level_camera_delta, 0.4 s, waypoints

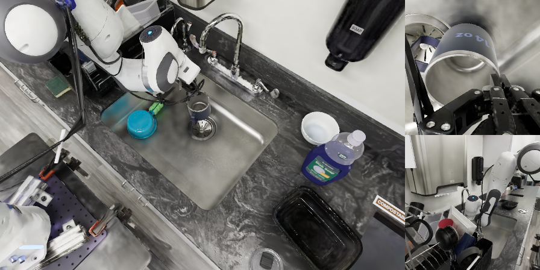R -22 825 623, 36 93 12, -7 -10 99, 5. Camera 781, 0 89 46, 100 0 0

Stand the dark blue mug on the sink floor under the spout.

R502502503499498500495
